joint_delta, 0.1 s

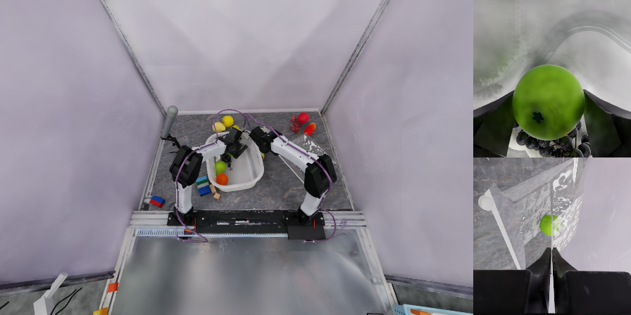R joints 37 102 84 -63 50 -2, 333 -217 178, 55 -55 -63, 31 -56 77, 2. L joints -35 115 79 -20 -8 15, 404 64 47, 53 -20 -83, -66 -70 -26, 74. Camera -165 11 957, 49 3 -87, 1 -100 -3

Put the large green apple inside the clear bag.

R500500500500500500498 L501416537421509478459
